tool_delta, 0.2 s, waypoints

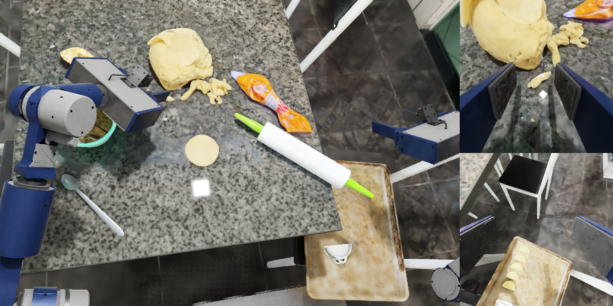R 467 633 345, -25 76 60, 92 0 39, 84. L -78 636 389, 44 71 55, 76 3 -65, 43. Camera 695, 12 92 36, 99 -13 0

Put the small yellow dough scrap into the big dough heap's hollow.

R502501499500500500499 L499498501495501504501
